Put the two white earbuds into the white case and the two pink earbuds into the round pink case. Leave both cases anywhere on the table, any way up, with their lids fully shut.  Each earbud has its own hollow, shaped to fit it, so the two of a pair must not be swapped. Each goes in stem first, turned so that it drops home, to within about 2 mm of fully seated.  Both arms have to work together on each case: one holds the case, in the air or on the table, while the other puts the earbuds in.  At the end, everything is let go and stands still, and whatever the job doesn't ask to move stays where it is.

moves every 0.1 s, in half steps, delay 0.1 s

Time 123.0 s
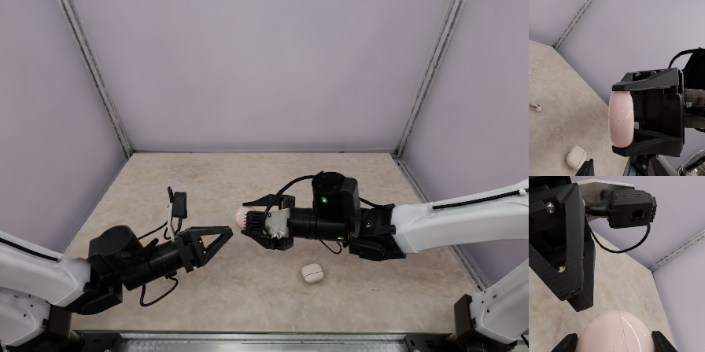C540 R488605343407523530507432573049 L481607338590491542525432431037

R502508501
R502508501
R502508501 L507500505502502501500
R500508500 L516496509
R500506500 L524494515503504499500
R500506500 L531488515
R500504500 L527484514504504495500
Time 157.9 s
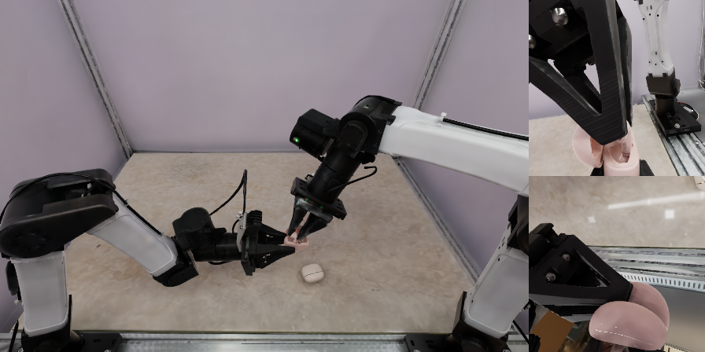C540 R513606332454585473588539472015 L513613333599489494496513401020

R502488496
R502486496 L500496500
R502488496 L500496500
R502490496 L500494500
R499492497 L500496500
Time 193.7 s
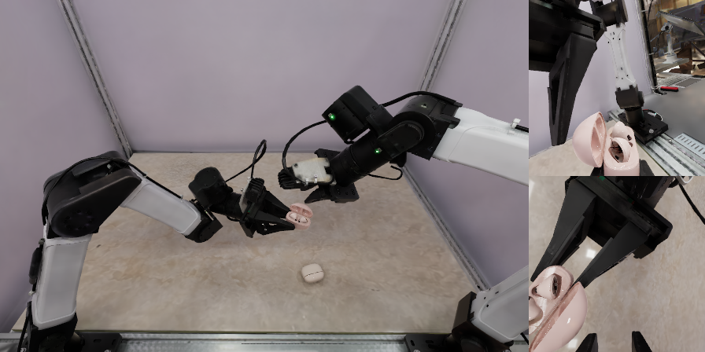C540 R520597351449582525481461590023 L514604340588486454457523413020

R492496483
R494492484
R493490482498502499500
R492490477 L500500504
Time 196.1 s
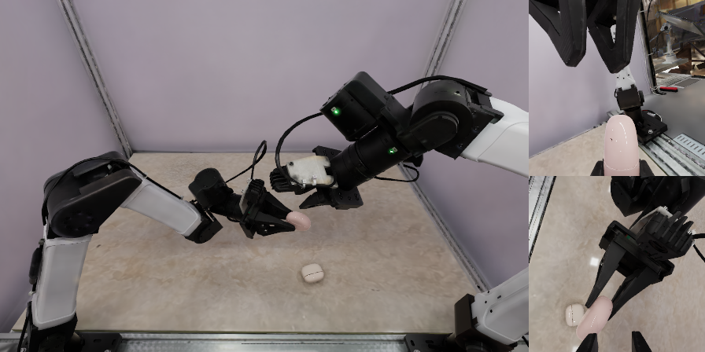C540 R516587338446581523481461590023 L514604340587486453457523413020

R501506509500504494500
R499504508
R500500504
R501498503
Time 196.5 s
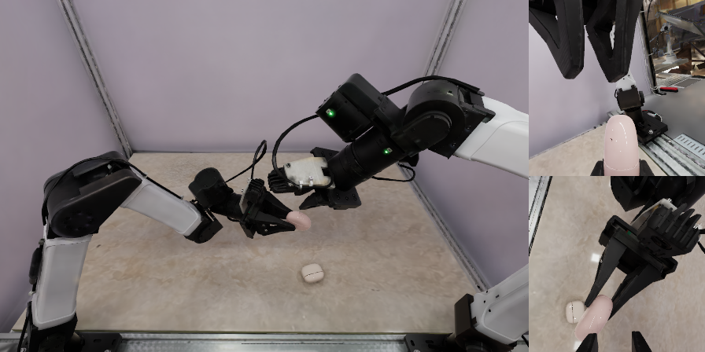C540 R516588339448582524481462591023 L514604340587486453457523413020

hold
hold
hold
R503494499 L497512501507498503500
R505490498 L495522502515496506500
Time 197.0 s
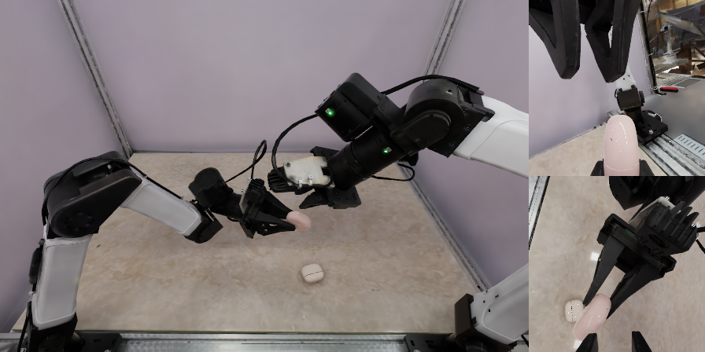C540 R516588339449582524482462591023 L514604340587486453457523413020

R509484495 L490538504528494512500
R512478492 L481548503537492516500
R517476492 L474550500544490519500
R519474491 L469556496548490520500
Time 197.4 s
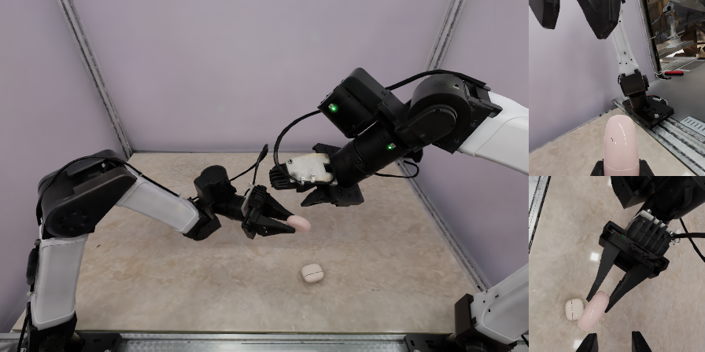C540 R516586339448582524482462590023 L515609342590495456459532414020

R522476490 L469570496549490523500
R522474490 L468582498548488525500
R522476490 L465588496547488527500
R520476489 L463586495547488527500
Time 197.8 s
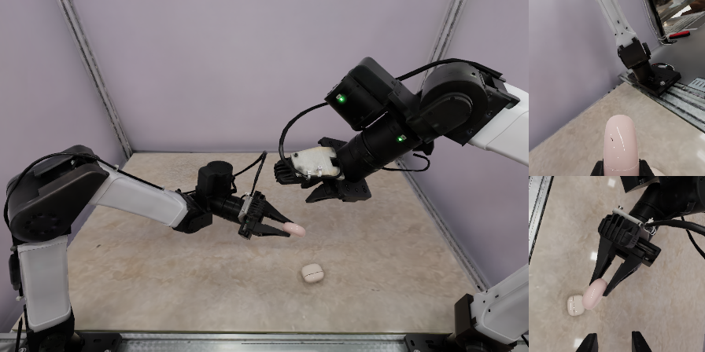C540 R518582338449582524482462591023 L512616343592512463462549421020

R517484492 L463578495550488525500
R514490493 L463572495551490524500
R510492496 L465570492551490524500
R509492495 L465568492551490524500
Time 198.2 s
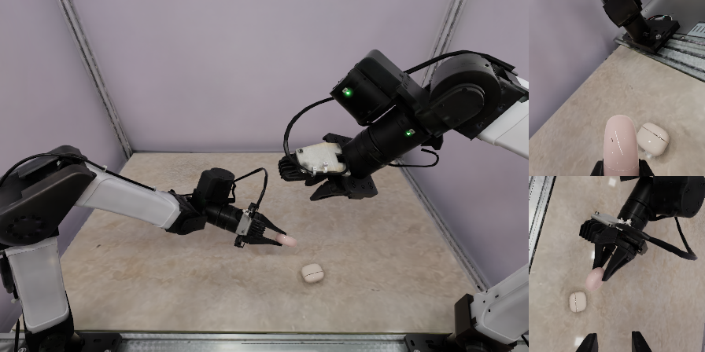C540 R520581337449583524481462591023 L509627345592530475461561431020

R508490497 L468566489551492524500
R507490499 L469562487552494522500
R505490498 L470560489552492522500
R503494499 L469560491552492520500
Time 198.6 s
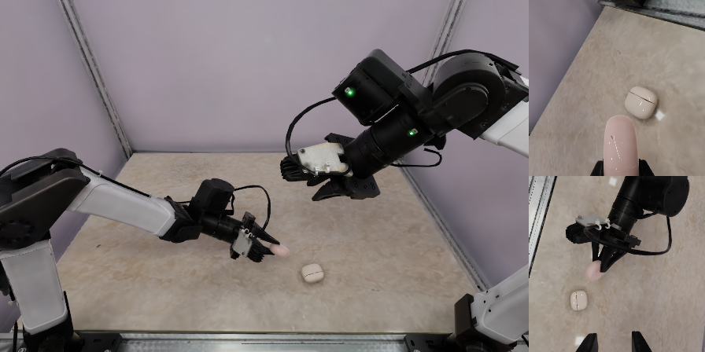C540 R520580336449583524481462591023 L505637346589545489457571444020

L470556494552492520500
L475548498554492516500
R499504502 L483526499542494509500
L489520500533496505500
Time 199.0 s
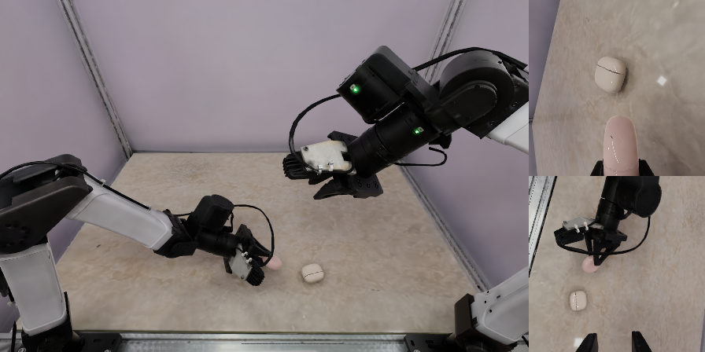C540 R521579336448582524482461590023 L501647345582557504450576459020

L492518499525498502500
L492524494523500501500
L489532489518500503500
L491536485512502503500
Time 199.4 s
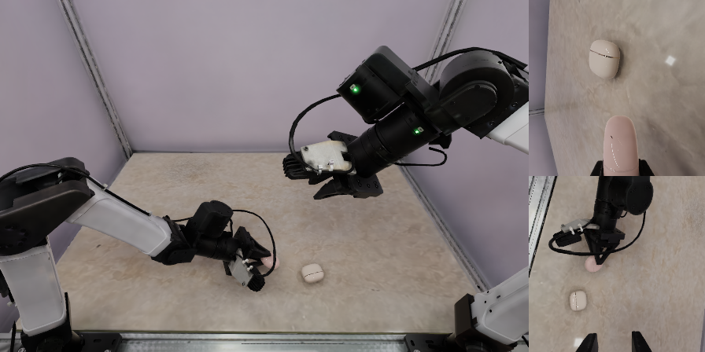C540 R521579336448582524482461590023 L500649348581557515449580468020

L494532484508502501500
L495528485504504500500
L495528481
L495526481
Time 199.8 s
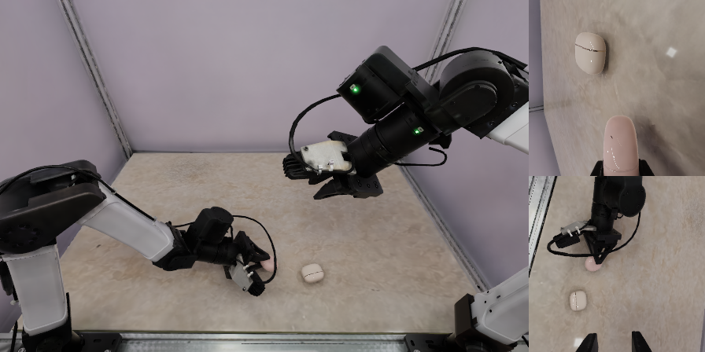C540 R521579336448582524482461590023 L500653348579558518448580471020

L494522478
L494516478
L494512478
L494512478
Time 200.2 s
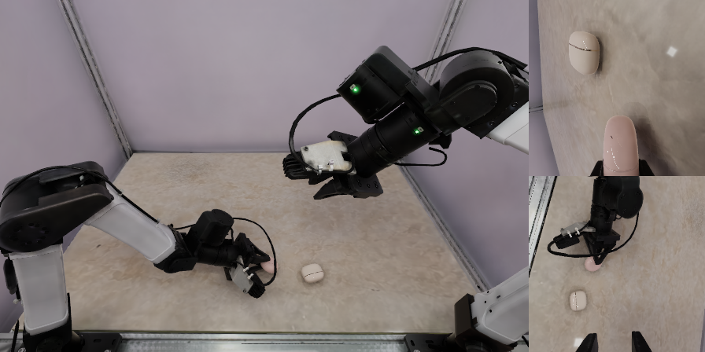C540 R521579336448582524482461590023 L500655348580558518448581471020

L494512478
L495512481
L499506487
L500500494
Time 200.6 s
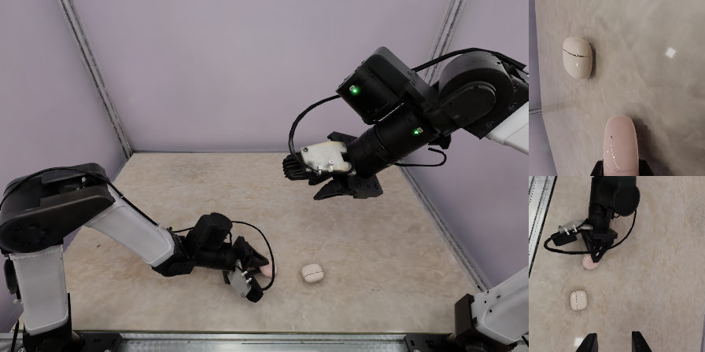C540 R521580336449582524482462591023 L499656346580558517448580472020

L502498496
hold
hold
hold
hold
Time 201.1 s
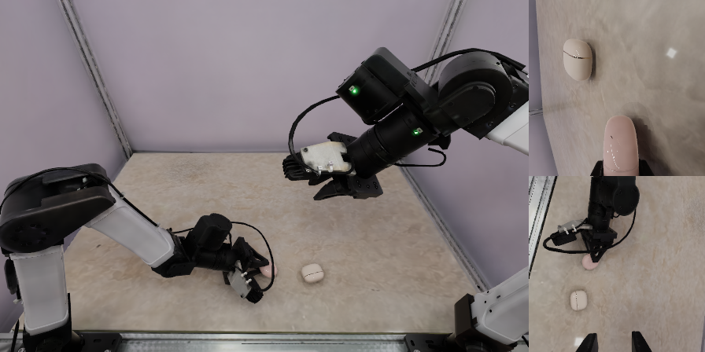C540 R521580336449582524482462591023 L499656346580558517448581472020

L499500497500500500514
L501500498502500501511
L498500499502500501508
hold
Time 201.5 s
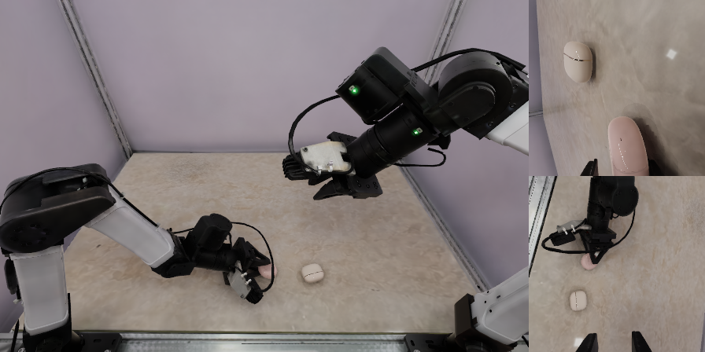C540 R521580336448582524482462590023 L499656346580557516448581472031

hold
hold
L491492501
L481486499
L467474497
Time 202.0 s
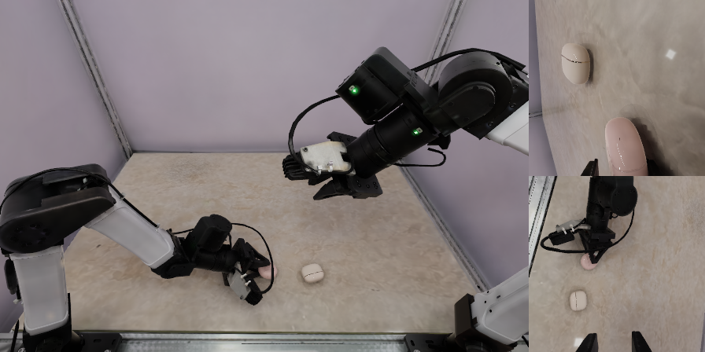C540 R521580336448582524482462590023 L498657345580558516447580472031

L460456498
L458442497
L454440500
L455446498
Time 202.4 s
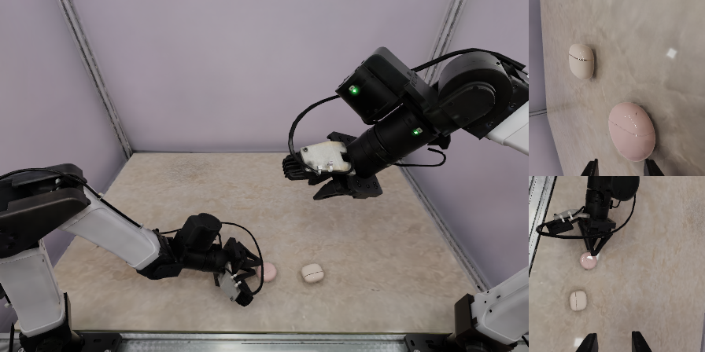C540 R521580336448582524482462590023 L493651343581557517448582474031

L458450495496500505500
L466460494493500506500
L470468494493500506500
L478486495492500508500
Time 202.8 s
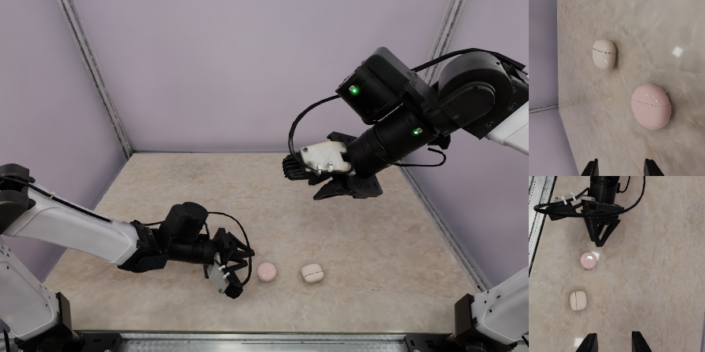C540 R521580336448582524482462590023 L489642343582555518450583475031

L484498497495500507500
L489502500495500507500
L492498503
L494496504
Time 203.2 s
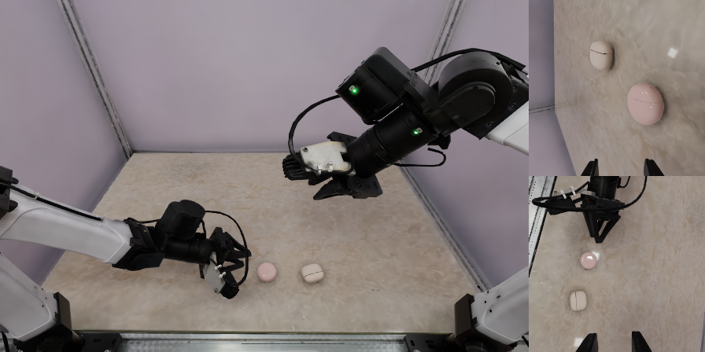C540 R521580336448582524482462590023 L487642342580557516448581474031

L496492505
L500490506
L502488505
L505488504
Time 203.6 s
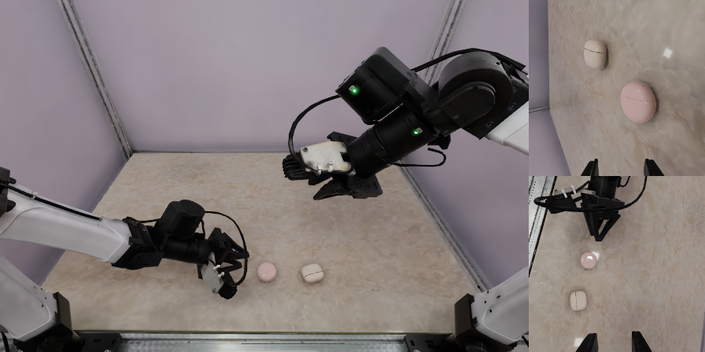C540 R521580336448582524482462590023 L486642342579559516446580472031

L507488505
L507488505
L505492504
L503496503
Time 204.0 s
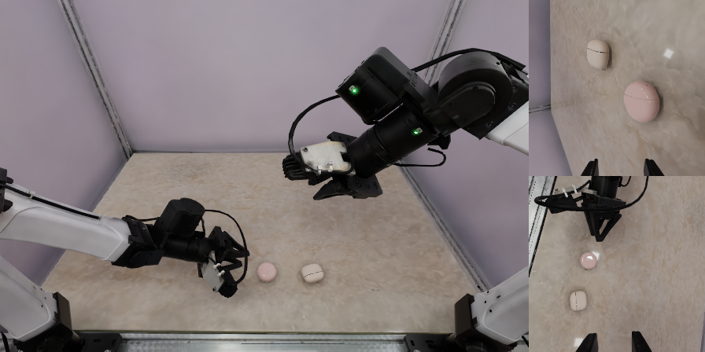C540 R521580336448582524482462590023 L486641342580559516447580472031

hold
hold
hold
hold
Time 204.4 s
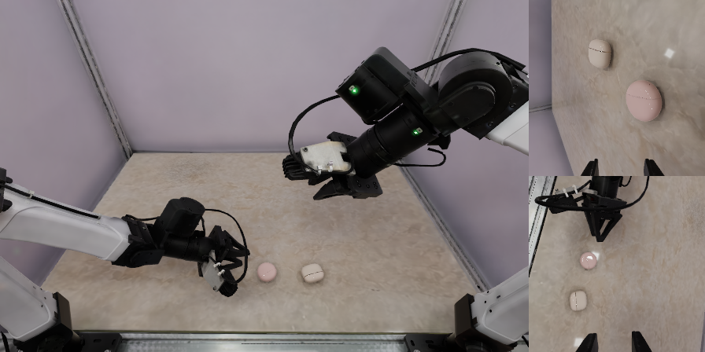C540 R521580336448582524482462590023 L486641343580558516447580473031

hold
hold
hold
hold
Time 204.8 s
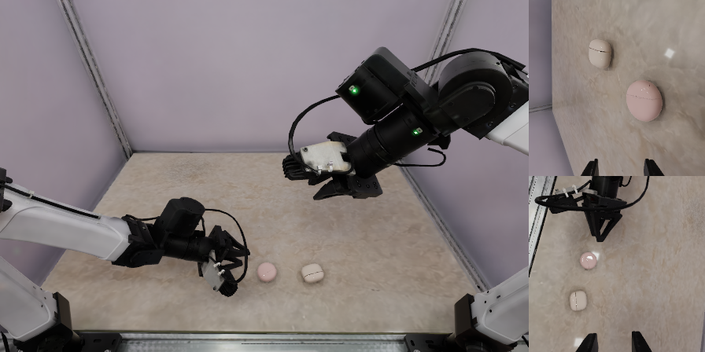C540 R521580336448582524482462590023 L487641343580558516447580473031

hold
hold
hold
hold
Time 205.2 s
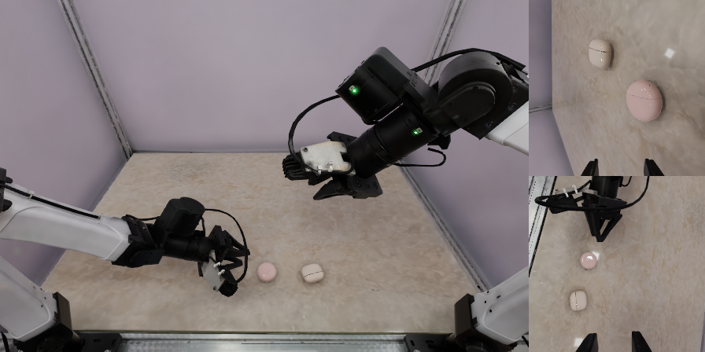C540 R521580336448582524482462590023 L487641343580558516447580473031

done
